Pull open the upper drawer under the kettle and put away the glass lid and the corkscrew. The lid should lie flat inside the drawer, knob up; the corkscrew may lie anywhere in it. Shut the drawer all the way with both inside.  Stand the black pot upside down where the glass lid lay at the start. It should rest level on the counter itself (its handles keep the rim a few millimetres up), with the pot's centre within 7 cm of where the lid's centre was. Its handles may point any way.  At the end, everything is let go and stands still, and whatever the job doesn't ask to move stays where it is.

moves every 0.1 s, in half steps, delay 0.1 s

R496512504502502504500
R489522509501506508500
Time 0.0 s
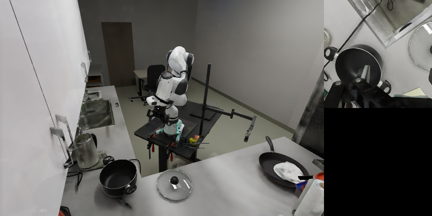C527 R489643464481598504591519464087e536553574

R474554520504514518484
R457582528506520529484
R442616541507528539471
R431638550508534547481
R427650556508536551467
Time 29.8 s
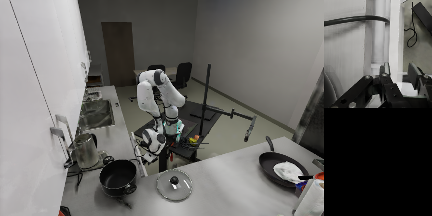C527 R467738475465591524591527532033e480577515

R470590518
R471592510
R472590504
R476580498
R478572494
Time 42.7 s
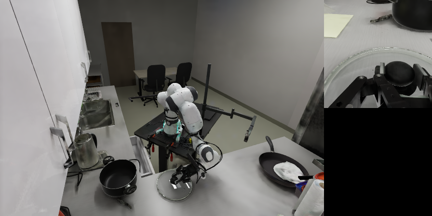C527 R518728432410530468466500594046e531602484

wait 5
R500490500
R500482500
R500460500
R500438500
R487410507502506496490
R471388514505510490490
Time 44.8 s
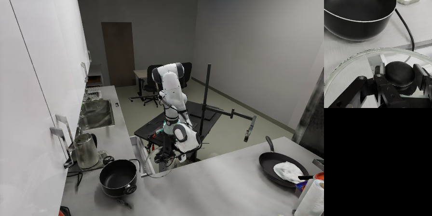C527 R487701456428566522507475597046e509565514

R409454605514508459490
R408462613509500461490
R407474625507496462490
R408480633505494462490
R408486637505494462490
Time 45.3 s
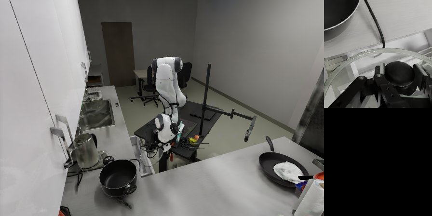C527 R470699478449578537507461592046e508557530

R408490637503494462490
R413498627503494464490
R416506619501494464490
R426528596501494470490
R431546576498494476490
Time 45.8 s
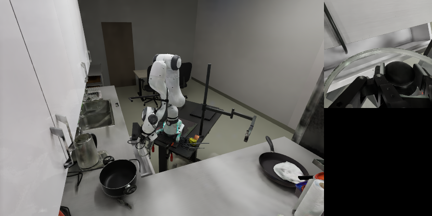C527 R455702506468584544498453588046e507554540

R441568551495494484490
R447588534495494486490
R456592516489492485490
R460592503483490488490
R461580489475488490490
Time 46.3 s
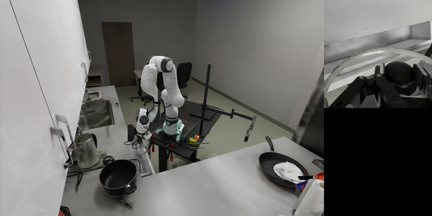C527 R449716520478587544490453588046e495557539

R465570483469488491490
R470566479469488491490
R472566480470490493490
R474568478472490494490
R476572476474492494490
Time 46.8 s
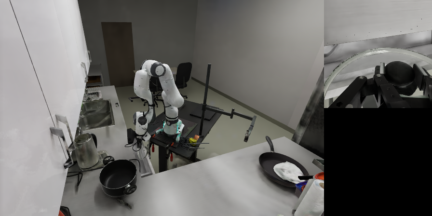C527 R447729521480593531481466592046e481565537

R478574474476492496490
R478574476478494496490
R480570476478494498490
R482568478478496496490
R486562479476496498490
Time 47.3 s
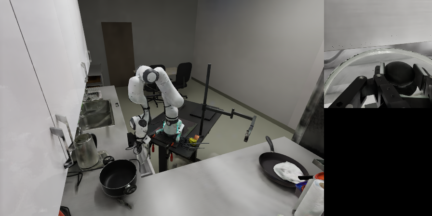C527 R445742520479595521476474594046e470574533

R484556479472494500490
R488548477472494500490
R490540477474496500490
R486528479480498502490
R484520479486500505490
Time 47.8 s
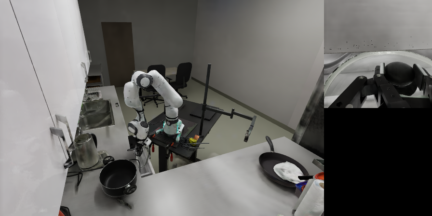C527 R444752520476597509473484595046e460584535

R484512479488500505490
R488508479490500505490
R490502481492498503490
R489498485492500501490
R491496487492500499490
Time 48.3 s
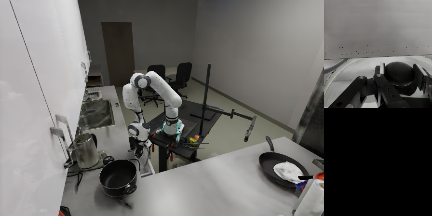C527 R443756518472596506473486595046e456587538

R493494489494500497490
R493494489494500497490
R493492489494498497490
R493492489494498497514
R497494492496500498512
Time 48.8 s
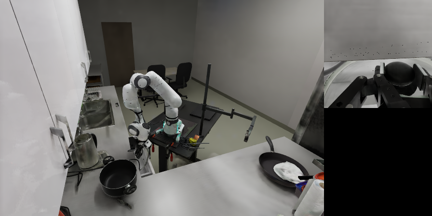C527 R442756518471596505473487595046e456588538

R499494494496500498512
R502496496498500498506
R504498500
R504500502
R504500504
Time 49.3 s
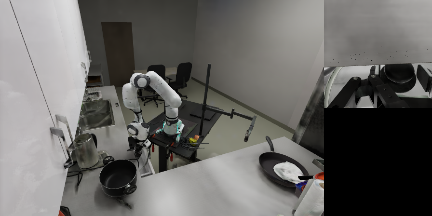C527 R442755516472596502473490596058e456587540

R504500504
R504500504
R504500504
R504500504
R504500504
R504500504
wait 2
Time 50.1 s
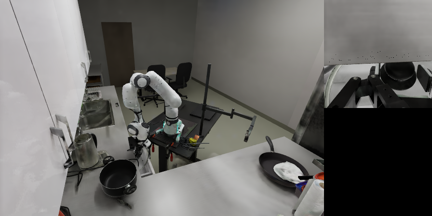C527 R442755516473596502473490596058e456587540

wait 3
R500496500
R500492498
R504480498
R506468499
R514450497
R520436496
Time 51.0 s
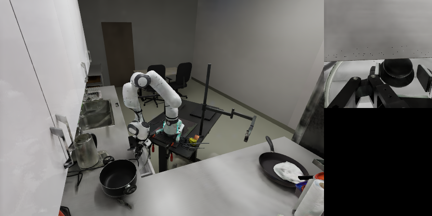C527 R443754517473596502473490596058e457585539

R532422499518502502493
R530432501522502502493
R534426497534500503495
R531438495528498502500
R534434503534498503495
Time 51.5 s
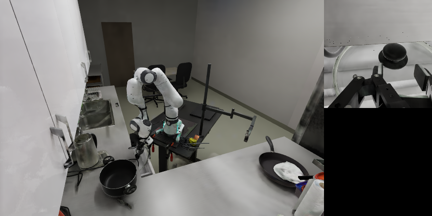C527 R448743516473596513476481595051e468576534

R535430513540498503495
R531438519536498503494
R525448518530498503500
R515464517520496502500
R506480519514496499500
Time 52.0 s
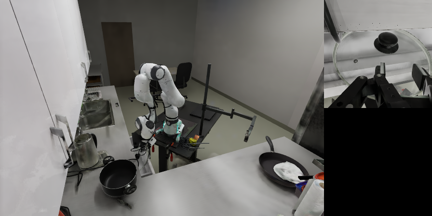C527 R454734515471591529478464591045e481567529

R503490516508496497500
R501496514508498497500
R499496512506498497500
R499498510506498499500
R499498508
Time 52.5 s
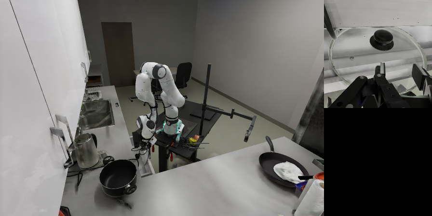C527 R454732516471590532477461589045e483566530

R500498504
hold
hold
hold
hold
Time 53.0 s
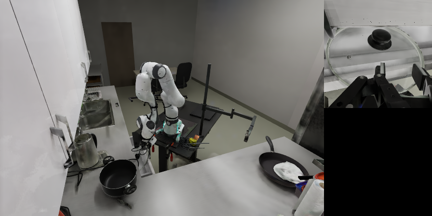C527 R454732517471590533476460588045e483566530

hold
hold
R506500503502500498500
R512498505
R529494513508500499483
R544492520512502497483
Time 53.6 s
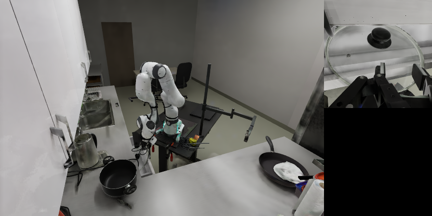C527 R455732517472590534476459588044e483566530

R564488528516502497470
R575484533520500496480
R572492530520500498472
R564500528518500498478
R542522520512498501488
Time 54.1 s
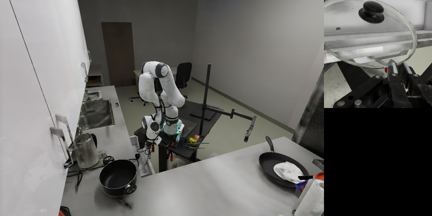C527 R467730523476586545476450583007e486565529

R527542514506498501500
R515562509
R507580507
R502590502
R500598498
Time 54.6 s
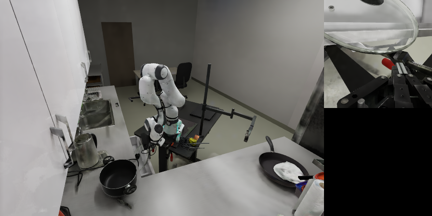C527 R472735527476584548475447581000e484568525

R491586491498502504500
R481570486496502504500
R471552481494502505500
R464540479493502507500
R462532479491500507500
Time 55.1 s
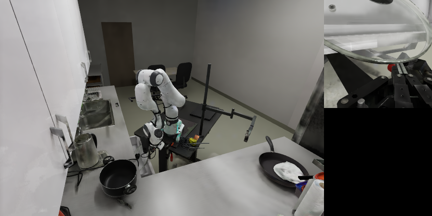C527 R470744528475584549476446581000e477576519

R462528479491500507500
R462528479491500507500
R464526479491500507500
R468526477491500507500
R474526480494500505500
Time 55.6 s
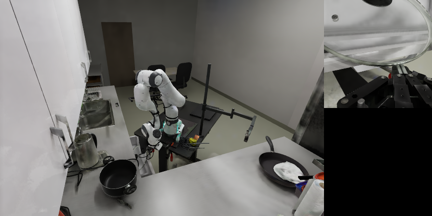C527 R466744527472584547478447582000e476577519

R480526480494500503500
R487526485494500503500
R493526489
R495524492
R497524492
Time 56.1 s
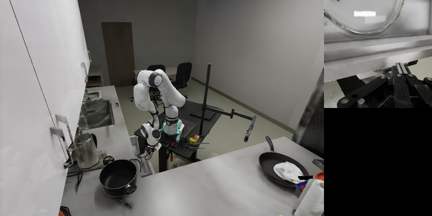C527 R463745525470584546479448583000e476578519

R497522494
R499518494
R500510496
R500504498
hold
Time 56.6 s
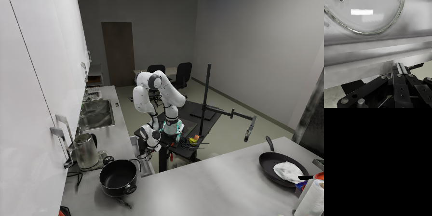C527 R463748524470585544479449583000e475580516

R498494500
R500494500
R500494500
R500494500
R500494500
R500494500
R500494500
R500494500
R500486498
R500476496
R503450490498500498514
R507426485496498496510
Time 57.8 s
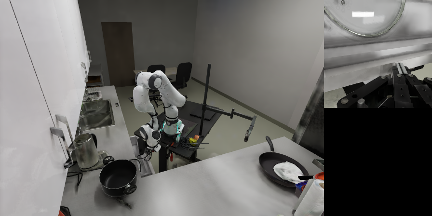C527 R462747523470585543480450584002e476579517

R507400468494498496518
R506382454492500495510
R502380426490512505530
R500386404485522515521
R498398383484530523540
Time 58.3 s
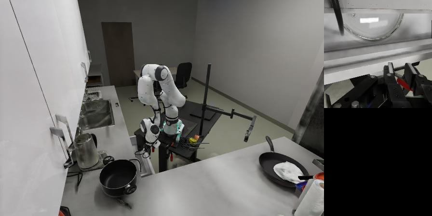C527 R461732512471587539483455588028e486567524

R495408373486534527532
R492420359487536529540
R491428347485540531534
R492440341484544525527
R494448339482548519518
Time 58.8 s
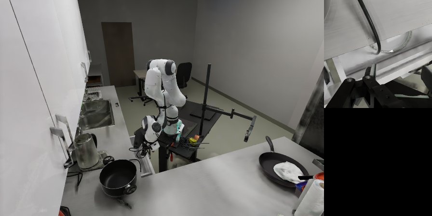C527 R459715486463587533508468594074e498561527

R492458337481550512509
R492470335481552508500
R494486331481552506500
R497496327481552506500
R499506325482552498500
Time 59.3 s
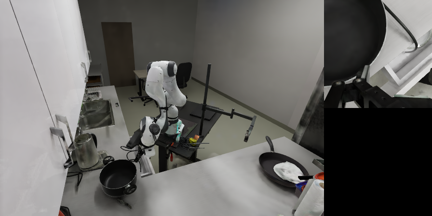C527 R456702455463589528537487592087e498563521

R499514321483554492500
R497520319481554486500
R496526317481554484500
R499532329483550483500
R501534344487546483500
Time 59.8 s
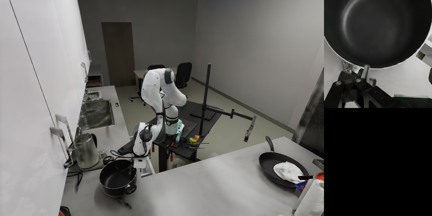C527 R454699423472594521563501578087e493574509

R504536380491538485500
R508534410495530486500
R511532447501520488500
R513528471505512490500
R515526487507508493500
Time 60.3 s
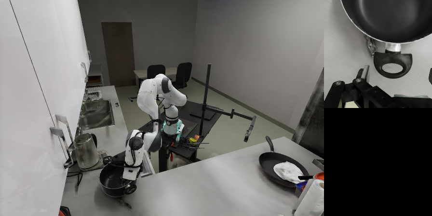C527 R452700405480597517575504566087e489586500

R516524495507508493500
R518522500507506493500
R518520500507506493500
R514518499504504494500
R510514497502504496500
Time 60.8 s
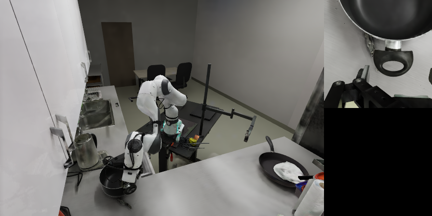C527 R453702404482597519576501565087e489589498

R504508498
hold
hold
R500496502
R500496502
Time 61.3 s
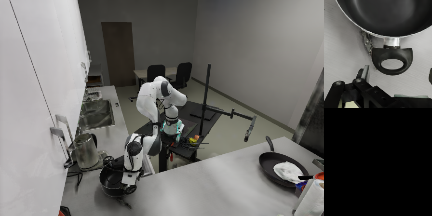C527 R454704403484597520577500563087e489591497

R500498504
R500498504
R500498504
R500498504
R500498504
R500498504
R500502504
R497508506
R495522508500498500500
R491536509
R487554513500496500500
R481568510
R479570508498494502500
R477566506498494504500
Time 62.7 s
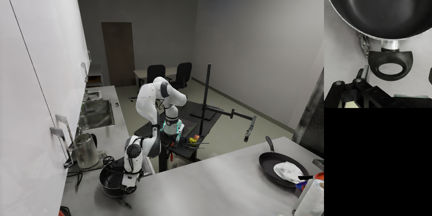C527 R454709405485597521578498563087e488593496

R479556506498494504500
R480550504498494504500
R482546504498494504500
R482546504498494504500
R482544504498496504500
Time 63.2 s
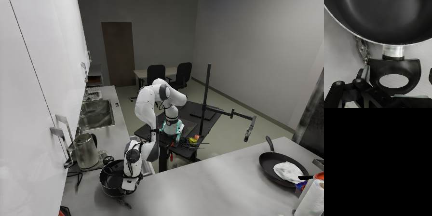C527 R452717407485597521577498564088e486596495

R483548507
R486542505
R488534503498496504500
R488524499496496504500
R488516497496496504500
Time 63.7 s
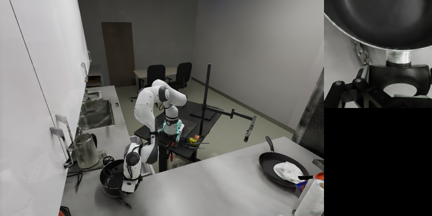C527 R452722408485596522577497564088e485599494

R488512497496496504500
R488512499498496504500
R488512499498496504500
R490512499
R494508499
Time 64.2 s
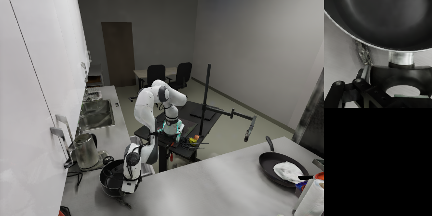C527 R451723408484597521576499565088e485599494

R498504500
hold
hold
hold
R500498500500500500460
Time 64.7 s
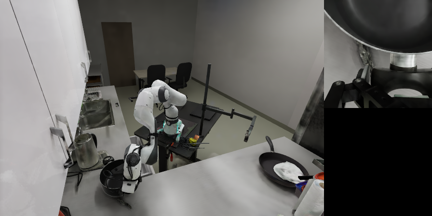C527 R450725408483597520576499565088e485599494

R500498500500500500460
R500498500500500500460
R500498500500500500460
R500498500500500500460
R500498500500500500460
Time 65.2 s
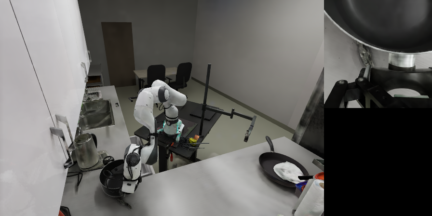C527 R450724408483597520576499565083e485599494

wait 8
R500492502
R498488502
R496472506
R493456509498500500490
R489432515
R486414519498500498490
R486398527496500496490
R487388533499498494490
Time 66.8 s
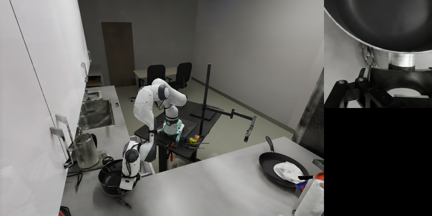C527 R447718408482597519577502564083e485595497

R486380545499496492490
R486374551501496492490
R483370557501496492490
R483368561501496492490
R482366565501496490490
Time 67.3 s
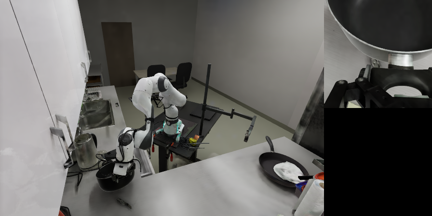C527 R441700413483597516577503564083e485583505

R482366565501494490490
R482362565499494490490
R483360563497494490490
R489352557497502490490
R492346551495510490490
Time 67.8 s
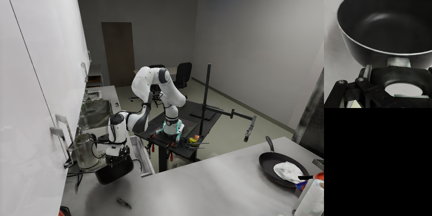C527 R433679423487598514578502563083e487572516

R511360535493524489490
R527378518491534491490
R546408500489548491490
R559432487487560491490
R566450478485566491490
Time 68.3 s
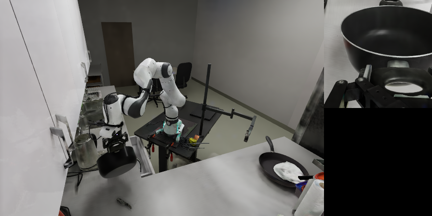C527 R433660427493599510589502546083e492564524

R570458476485570493490
R572460474484572495490
R571458470484572497490
R569458470482572498490
R567460470482572502490
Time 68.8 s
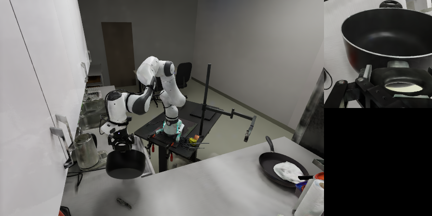C527 R444657422499600503600501502083e496562526

R563462471482574504490
R563464473482574504490
R558468475480572504490
R556468477480572504490
R552472478481568508490
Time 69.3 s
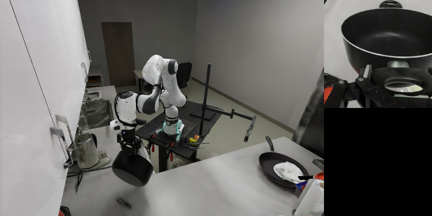C527 R455656417495600495590502457083e501559528

R548472480481564512490
R544474480482560519490
R540476481482558521490
R536476481482556521490
R534476481482556521490
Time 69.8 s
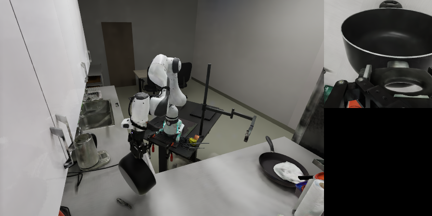C527 R464657413484598490565503424083e506557529

R530474480484552521490
R526474480484548519490
R517470483487536515490
R509470485489526511490
R499470490493514507490
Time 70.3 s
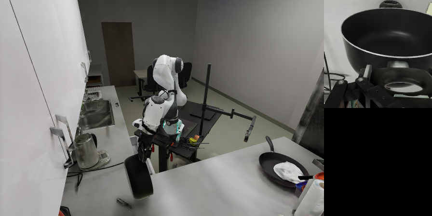C527 R470658410471595490539502408083e509557528

R493470491496508506490
R493470493497504506490
R493470493497502506490
R495470492
R497470492
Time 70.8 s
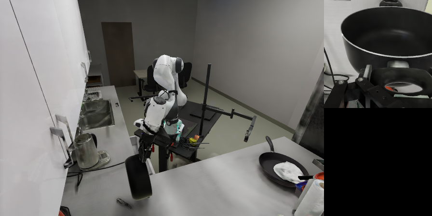C527 R470658410470595490534501406083e510557528

R497470492
R497474492
R496480496
R498492498
hold
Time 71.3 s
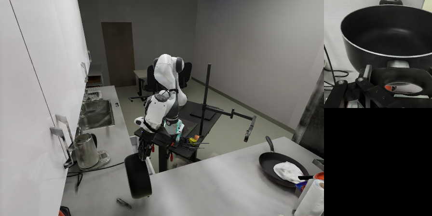C527 R470654409468594488534500406083e511557529

R500506500
R500506500
R500506498
R500504498
R500504498
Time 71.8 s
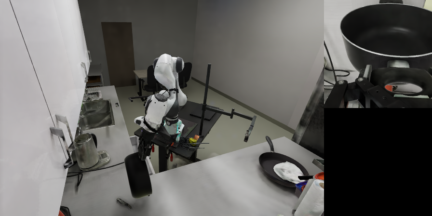C527 R470654409467594489534501406083e511557529

R500504498
R500504498
R500504498
hold
hold
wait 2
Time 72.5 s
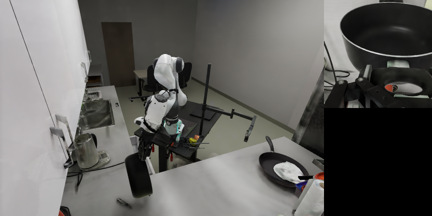C527 R470655409468594489534501406083e510557529

hold
R500502496
R500506498
R500518498
R500528498
R502540498498498502490
R504546498
R516542505496500506490
R527536512496500506490
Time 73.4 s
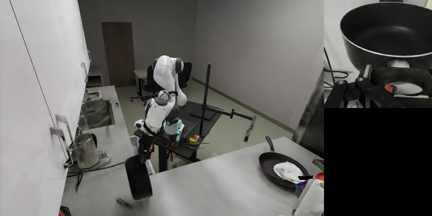C527 R470659408467594489535501406083e510558527

R538524519495500508490
R550520526495502508490
R561522535493502507490
R569524542493502509490
R576528549493500509490
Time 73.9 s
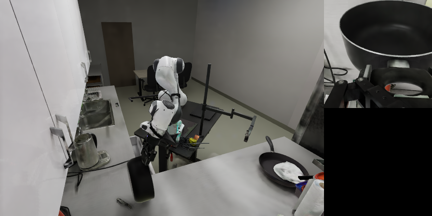C527 R474660408460591487535502406083e511557527

R580530553493500509490
R586534556495500510490
R589538560495502508490
R595544562495502508490
R601550567497502510490
